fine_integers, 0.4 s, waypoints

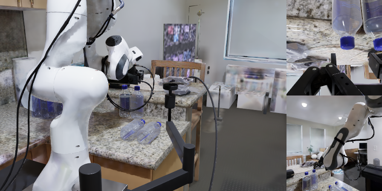R 619 65 219, 76 8 -64, -10 99 0, 55. Camera -606 -493 500, 89 37 -26, 38 -92 0
61880,6546,21912,-1189,22676,544,5524

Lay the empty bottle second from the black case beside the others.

67102,7084,17463,-1206,22703,562,5488
